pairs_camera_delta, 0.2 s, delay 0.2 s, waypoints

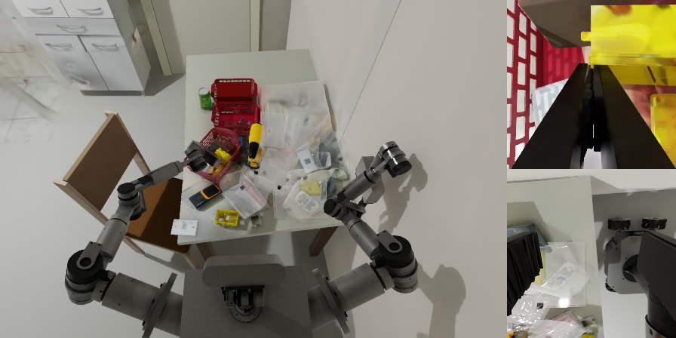R 405 105 1129, -1 57 82, 3 82 -57, 72. L -197 -65 1437, 16 2 99, 80 58 -14, 1. Camera 1242, 1 -53 -85

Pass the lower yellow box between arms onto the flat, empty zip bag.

R: position x=+1 y=+0 z=+0 rotation rx=+0.0 ry=+0.1 rz=+0.0 | L: position x=-1 y=-9 z=-15 rotation rx=-0.1 ry=-0.1 rz=-0.1 grip=-1
